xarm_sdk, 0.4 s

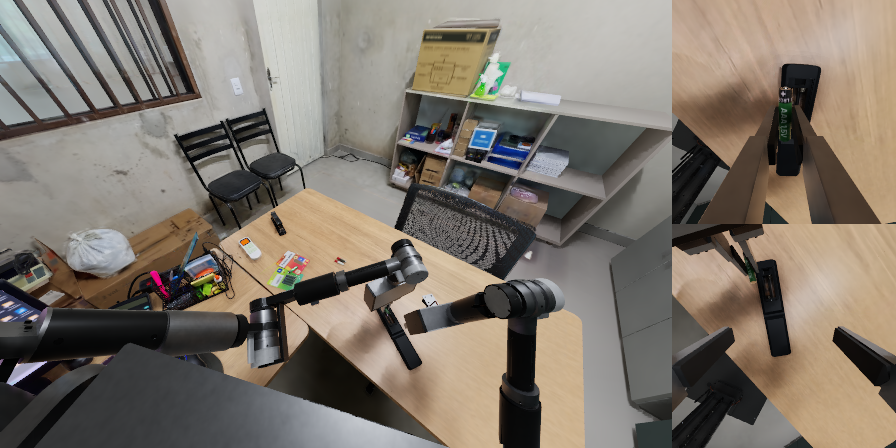R 438 -144 174, 27 14 -95, 44 -90 -1, 82. L 503 -53 85, 0 -1 -100, 64 -77 1, 10. Base. Head 14 43. Camera 139 20 766, 71 18 -68, 24 -97 0
right.set_servo_cartesian([438.5, -143.8, 173.7, -179.5, -17.6, 26.1])
right.set_gripper_position(850)
left.set_servo_cartesian([502.7, -52.9, 84.5, 179.2, 0.3, 39.4])
left.set_gripper_position(99)
base.move(0.0, 0.0, 0.0)
head.move(14.4, 42.9)

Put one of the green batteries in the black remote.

right.set_servo_cartesian([438.8, -143.9, 173.9, -179.5, -17.7, 26.1])
left.set_servo_cartesian([496.5, -70.3, 54.0, 179.7, 0.4, 35.4])
left.set_gripper_position(59)
base.move(0.0, 0.0, -0.1)
